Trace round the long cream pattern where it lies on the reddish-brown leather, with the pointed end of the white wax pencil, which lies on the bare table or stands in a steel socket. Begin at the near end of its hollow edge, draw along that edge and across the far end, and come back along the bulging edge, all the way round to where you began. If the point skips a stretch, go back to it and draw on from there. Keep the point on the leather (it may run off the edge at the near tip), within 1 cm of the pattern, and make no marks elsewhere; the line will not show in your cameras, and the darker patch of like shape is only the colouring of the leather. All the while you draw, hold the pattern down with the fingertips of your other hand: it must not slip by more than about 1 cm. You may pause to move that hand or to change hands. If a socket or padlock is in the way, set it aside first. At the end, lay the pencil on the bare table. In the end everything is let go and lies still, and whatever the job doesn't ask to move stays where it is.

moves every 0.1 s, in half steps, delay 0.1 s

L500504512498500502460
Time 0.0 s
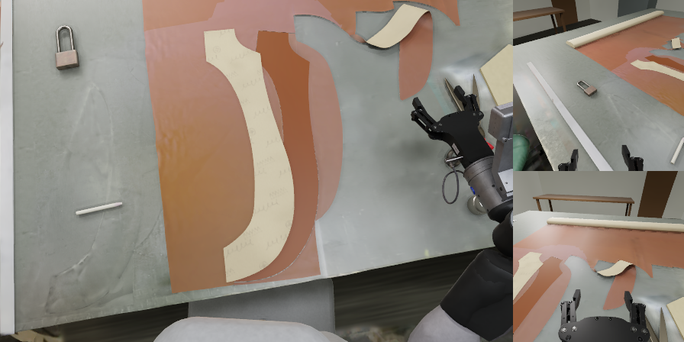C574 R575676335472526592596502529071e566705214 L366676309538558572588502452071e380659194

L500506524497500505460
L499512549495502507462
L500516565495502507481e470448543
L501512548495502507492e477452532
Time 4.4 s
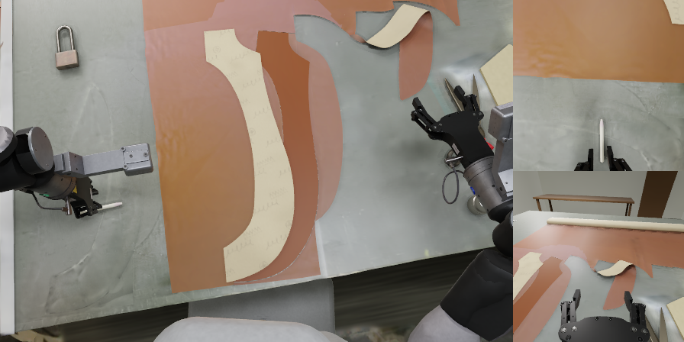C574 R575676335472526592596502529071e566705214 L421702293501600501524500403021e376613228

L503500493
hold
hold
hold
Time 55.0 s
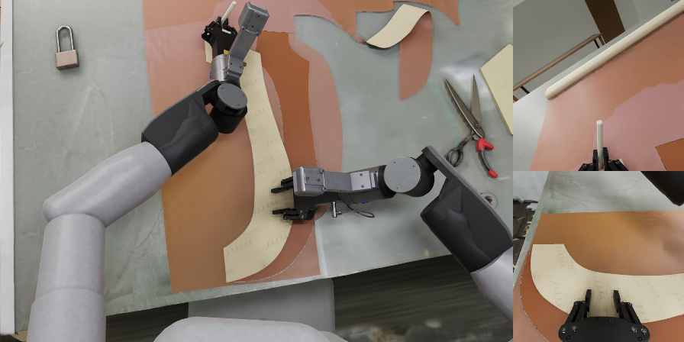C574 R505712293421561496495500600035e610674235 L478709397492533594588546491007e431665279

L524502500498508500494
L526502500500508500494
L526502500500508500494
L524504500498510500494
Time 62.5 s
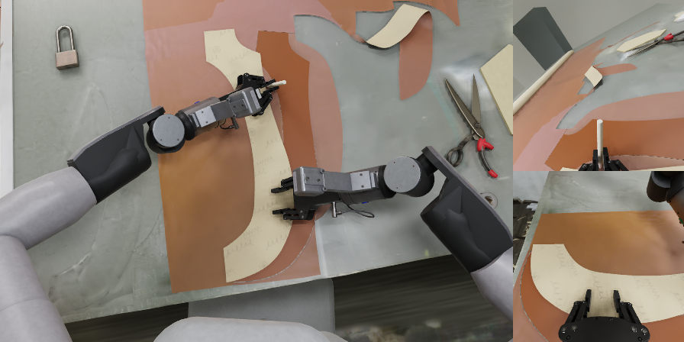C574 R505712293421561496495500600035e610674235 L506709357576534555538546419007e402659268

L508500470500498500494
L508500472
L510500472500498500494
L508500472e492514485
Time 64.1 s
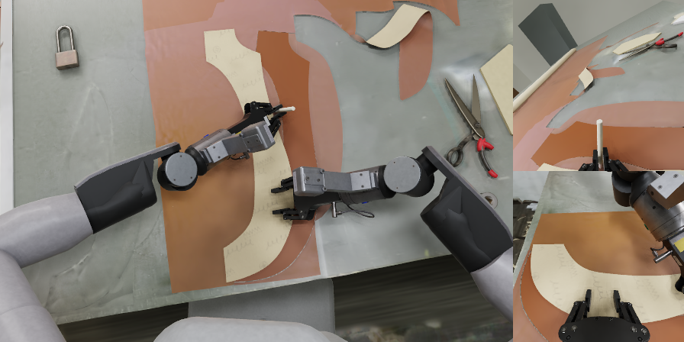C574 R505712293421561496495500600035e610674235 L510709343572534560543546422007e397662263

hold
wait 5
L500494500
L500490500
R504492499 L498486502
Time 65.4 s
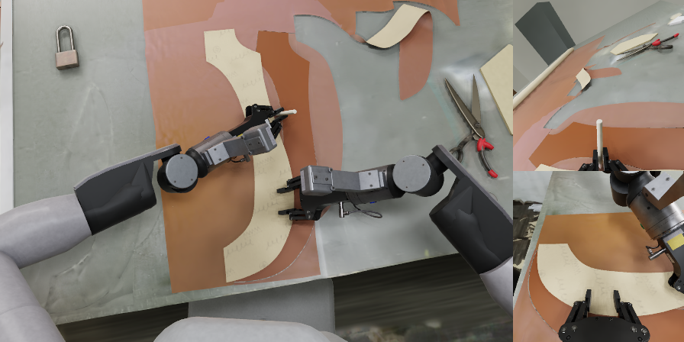C574 R510709293421561496495501600035e613670233 L511709341572536559542545421007e397661263

R548492497 L498486510
R560488497 L498486510
R575488502502504498500 L498486510
R552492532502508498500 L499490506
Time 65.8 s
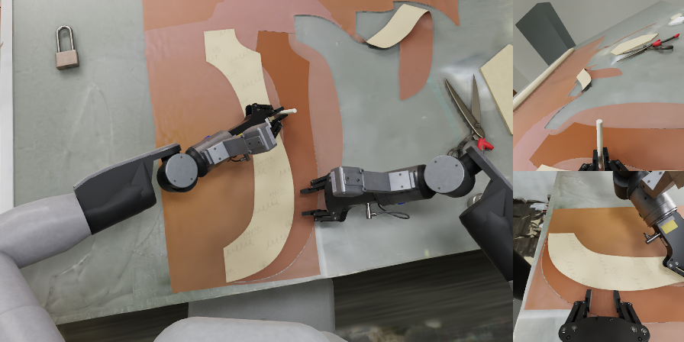C574 R523706292421561497496500600035e618664229 L510708342572535559542545422007e397661263

R528496560500510498500 L499494504
R513490569500510500500 L498496502
R497490571502510502500e484516539
R485492573502512502500e479518546
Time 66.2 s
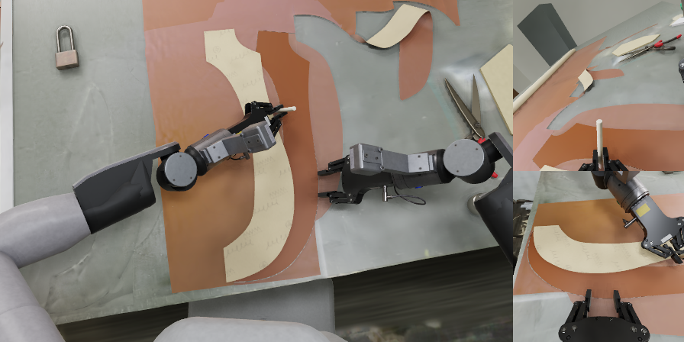C574 R527706304422562502504501600035e617664232 L510707343572535560543546422007e397661263

R479492574502512502500
R485490547
R483492545500504502500
R483494561500508500500
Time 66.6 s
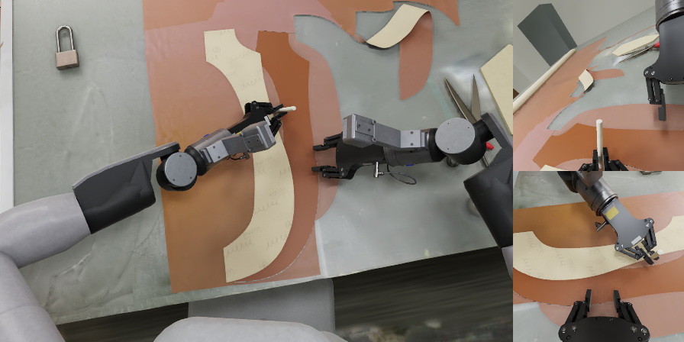C574 R525706315422562507510501600035e613667238 L510707343572535560543546422007e397661263

R477492572502510502500
R485490547502506502500
R485492545500506502500e485496533
R483494561500508500500e476496542
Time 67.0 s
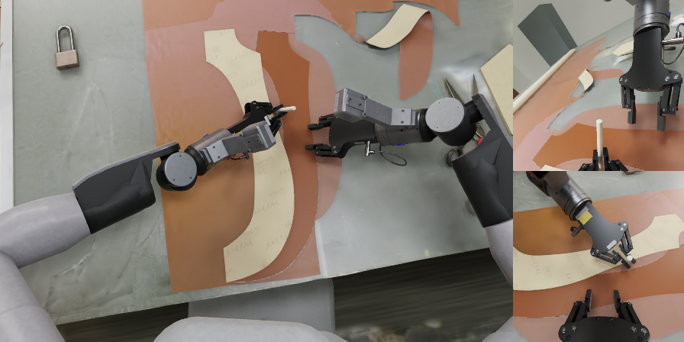C574 R522706326422562512516501599035e608670246 L510707343572535560543546422007e397661263

R479492574502510500500
R483490547502506502500
R485492545502506502500
R483496561500508500500
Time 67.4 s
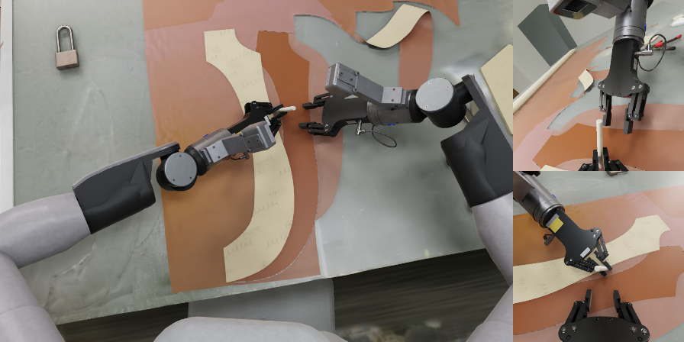C574 R520706338424562517523500597035e602670254 L510707343572535560543546422007e397661263

R479492572500510500500
R483490545502506502500
R480492544502506502500
R475496559500508500500
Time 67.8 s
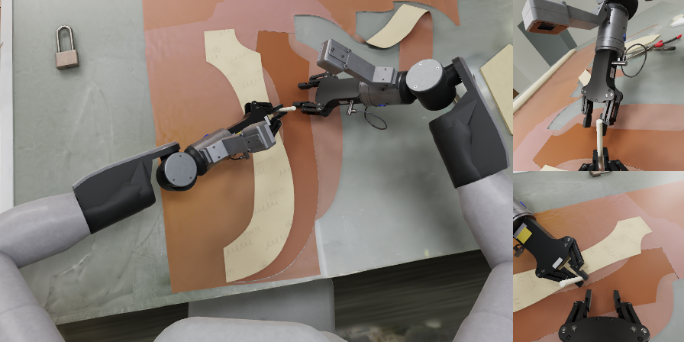C574 R517706349425562522528500596035e597670260 L510707343572535560543546422007e397661263

R466494568500508502500
R476490542
R464494530502504500500
R445500535
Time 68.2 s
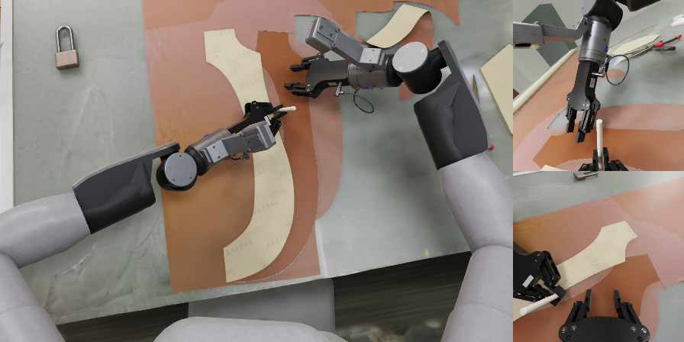C574 R513706359426562526533501594035e589670267 L510707343572535560543546422007e397661263

R429500535500502502500
R425500528
R429500515
R436500508
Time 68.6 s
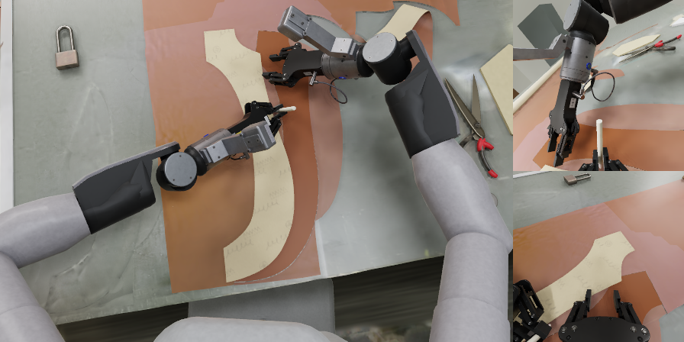C574 R501707365426562527535501594035e580669272 L510707343572535560543546422007e397661263

R462498504
R470502503
R470506505
R468506503
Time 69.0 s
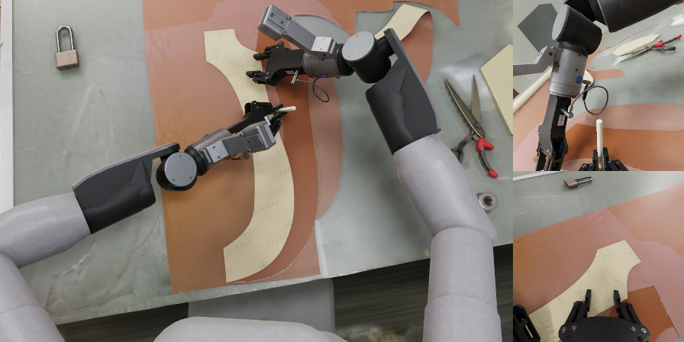C574 R492709366426562527535501594035e574670275 L510707343572535560543546422007e397661263

R474504504
R486506502
R492506501
R496508501
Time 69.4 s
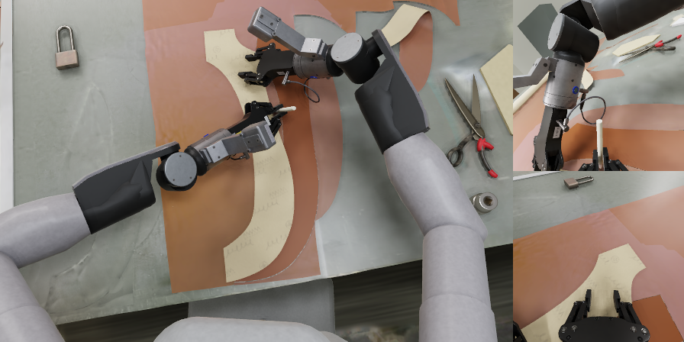C574 R490710367426562527535501594035e572670275 L510707343572535560543546422007e397661263

R496512499
R495508497
R495508497
R496508499
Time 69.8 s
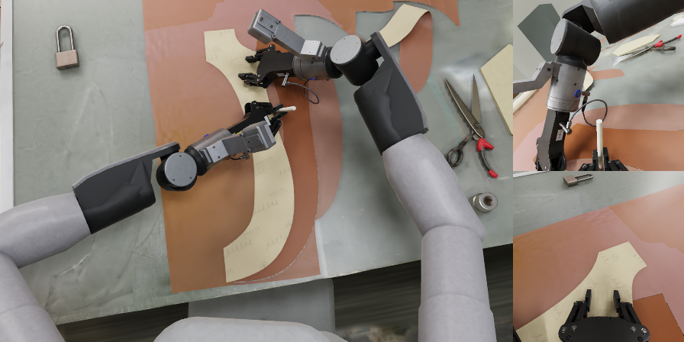C574 R490712367426562527535500594035e571670275 L510707343572535560543546422007e397661263

R498506498
R498504498
R498504498
R498504498
R497504496
R497504496
R497504496
R500504498
R500502498 L501506504
R500502498 L499512508
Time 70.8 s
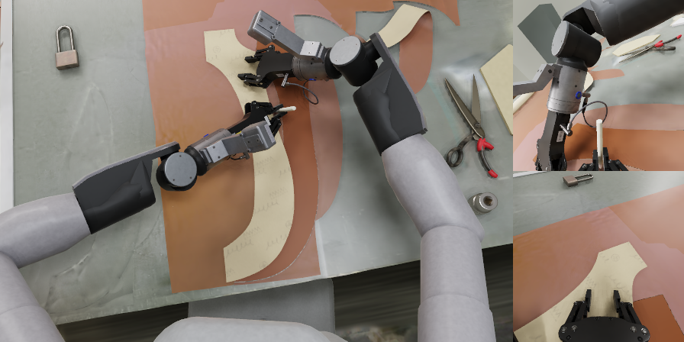C574 R489713367426561528535500594035e571670275 L510707343572535560543546422007e397661263

R500502498 L499516506
R500502498 L500518500
R500502498 L503514491
R500502498 L504510485
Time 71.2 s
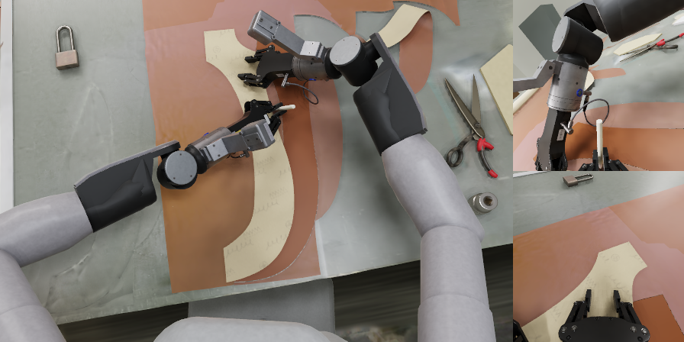C574 R489713367426561527535500594035e571670275 L510709344572534560543546422007e397661263

R500502498 L507506479500498500494
R500502498 L506508475
R500502498 L510510470
R500502498 L508508472
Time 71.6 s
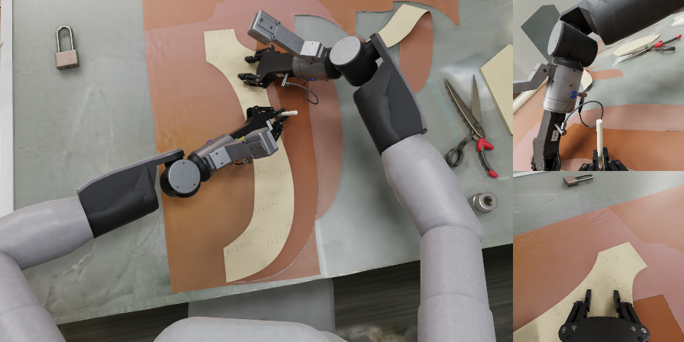C574 R489713367426561527535500594035e571670275 L511709340572533561544546423007e397662262

R500502498 L508508470
R500502498 L506508471
R500502498 L508508470
R500502498 L508506472e498516486
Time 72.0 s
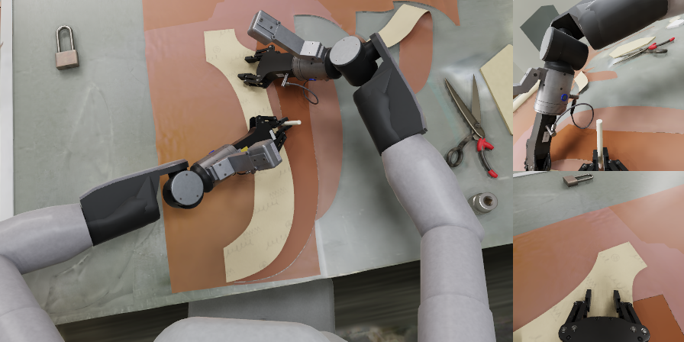C574 R489713367426561527535500594035e571670275 L513709335572534561544546423007e397663261

R500502498 L508506472e498516486
R500502498 L506506473
R500502498 L506506473
R500502498 L508506472
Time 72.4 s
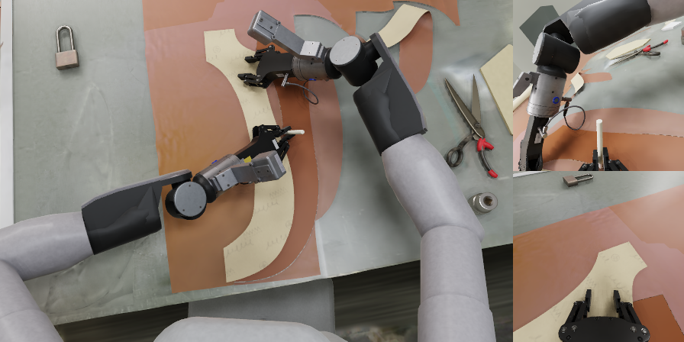C574 R489713367426561527535500594035e571670275 L514709330572533561544546423007e396665259

R500502498 L508508470498502500494
R500502498 L508506472498504500494
R500502498 L508508472498506500494
R500502498 L508506472
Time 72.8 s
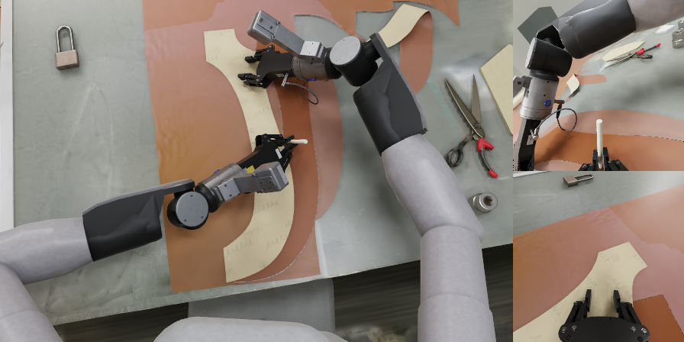C574 R489713367426561527535500594035e571670275 L516709326573534560543545422007e396665258

R500502498 L508506470498506502494
R500502498 L508506470500508502494
R500502498 L506506473500508500494
R500502498 L506504475498508500494
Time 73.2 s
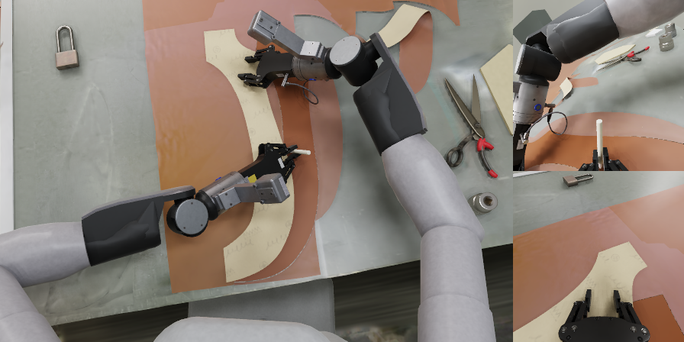C574 R489713367426561527535500594035e571670275 L518709320576534556539546420007e395665257

R500502498 L506504473498510502494
R500502498 L506504473500510502494e494504489
R500502498 L506504473500510500494e494506487
R500502498 L506504473498510498494
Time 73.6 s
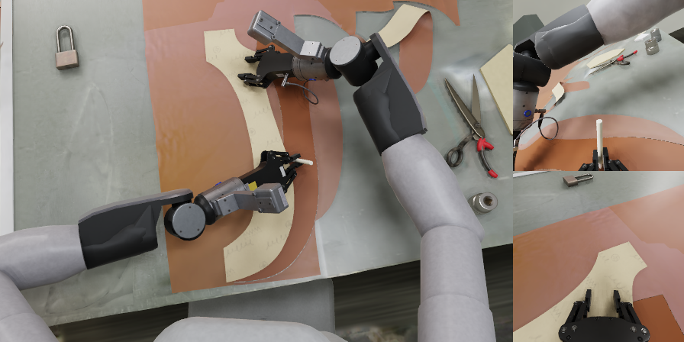C574 R489713367426561527535500594035e571670275 L519709315579534551533546417007e393664256

R500502498 L504504473500512500494
R500502498 L502504471500512502494
R500502498 L502504473500512502494
R500502498 L504504473500512500494
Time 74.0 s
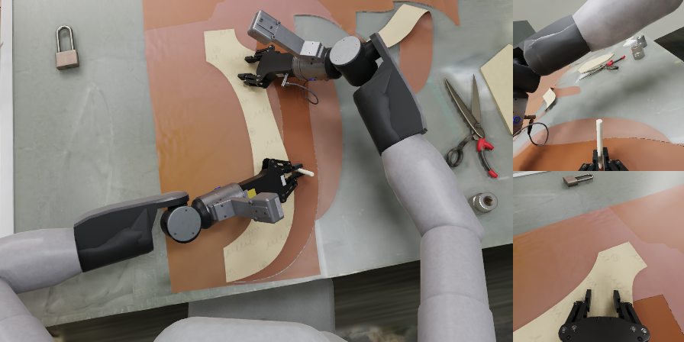C574 R489713367426561527535500594035e571670275 L520709310583534545527545415007e392664255

R500502498 L502504473500512500494
R500502498 L502504473498514502494
R500502498 L502504473498514502494
R500502498 L500504474500512500494
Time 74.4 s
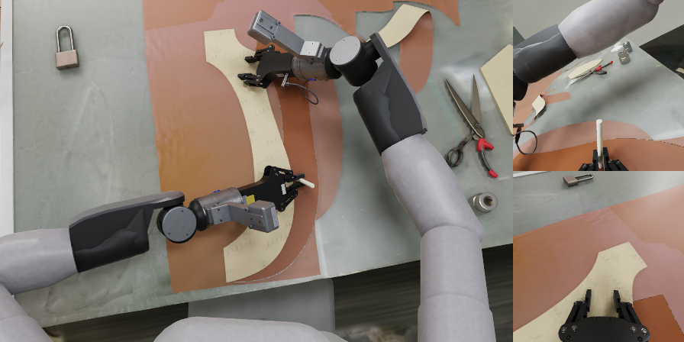C574 R489713367426561527535500594035e571670275 L521709305587534536518545413007e391662255

R500502498 L500504474500512500494
R500502498 L500504474500514502494
R500502498 L500504474500514502494
R500502498 L499504478500512500494e495504491
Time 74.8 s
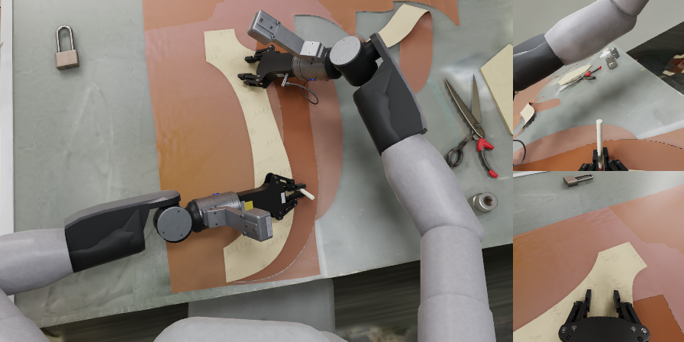C574 R489713367426561527535500594035e571670275 L521709300590534528511545411007e390661254

R500502498 L498504486500506500494e496506490
R500502498 L496506490500504500494
R500502498 L498504486500508502494
R500502498 L498506486498508502494
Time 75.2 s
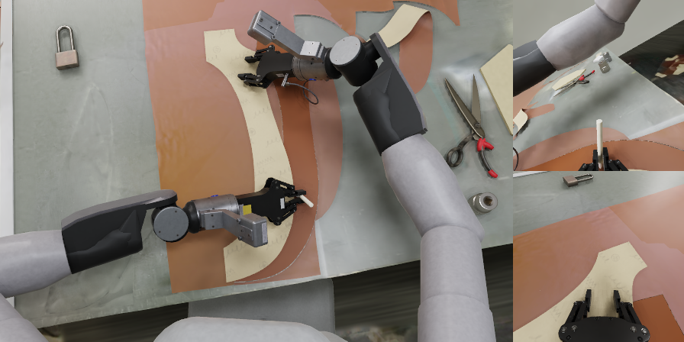C574 R489713367426561527535500594035e571670275 L521709296591534523506545411007e389661253

R500502498 L497504492
R500502498 L499506492500504500494
R500502498 L498504488500506500494
R500502498 L498506488500506502494
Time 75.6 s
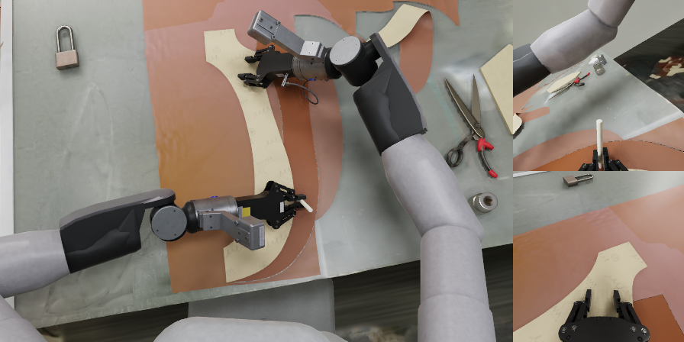C574 R489713367426561527535500594035e571670275 L521709294592534519502545411007e389661253

R500502498 L497504494
R500502498 L499504496
R500502498 L500504498
R500502498 L500504498
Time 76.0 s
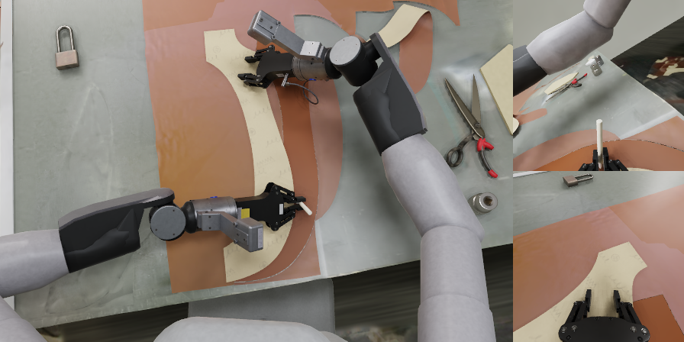C574 R489713367426561527535500594035e571670275 L520709293592534518500546411007e389660253

R500502498 L500504498
R500502498 L500504498
R500502498 L500504498
R500502498 L500504498
R500502498
R500502498
R500502498
R500502498 L499502492500504500494
R500502498 L498502484500508500494
R500502498 L497502480498512500494
R500502498 L495502479498512500494
R500502498 L495502479500512502494
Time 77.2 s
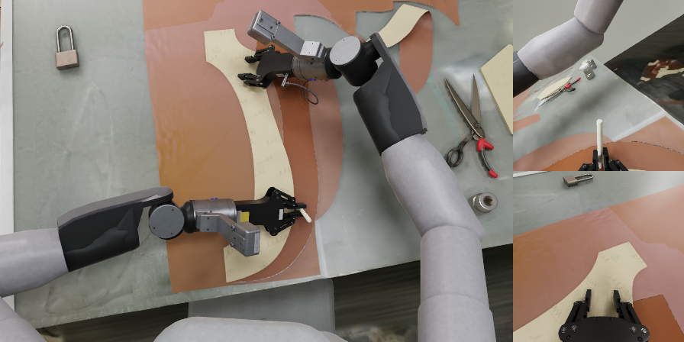C574 R489713367426561527535500594035e571670275 L521709290594534511494545411007e388660253

R500502498 L495502479500512502494
R500502498 L493502479500512500494
R500502498 L493502479500512500494
R500502498 L493502481500512500494
